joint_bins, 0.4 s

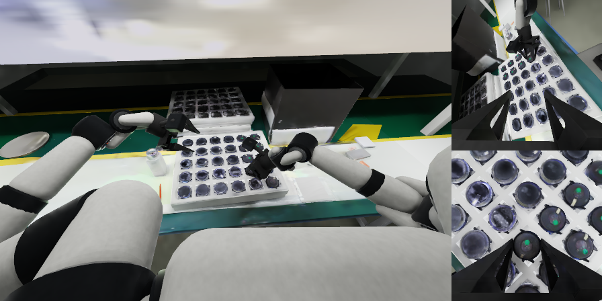R joints -18 45 -40 -129 36 63 -3, 449 -43 62, 32 43 -84, 80 -61 -1, 48. L joints 15 72 28 -135 26 -10 -73, 435 162 228, 12 -77 -63, -85 25 -46, 61. Torso joints 594. Base. Camera 64 61 568, 69 0 -72, -1 -100 0

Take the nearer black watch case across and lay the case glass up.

125 129 134 122 138 137 128 119 128 128 128 128 128 128 128 170 128 128 128 128
